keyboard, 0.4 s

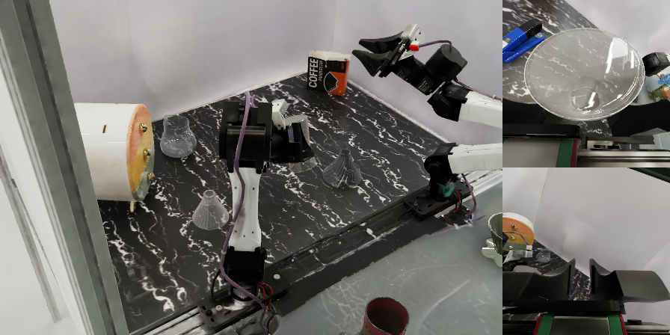R 272 561 1198, -82 -44 36, 55 -46 70, 30. L 128 825 1125, 68 27 69, 72 -44 -54, 69. Camera 938, 0 62 79, 100 0 0

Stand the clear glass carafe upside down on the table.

R> a1 L> a13 f37 s24 i10 e1 j10 x41
